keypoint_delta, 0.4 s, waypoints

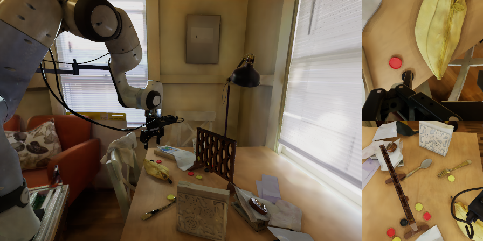R -150 356 908, -6 100 5, -60 1 -80, 88. Camera 496, 0 23 97, 100 -1 0

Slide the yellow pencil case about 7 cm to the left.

R499492492493501496503499500
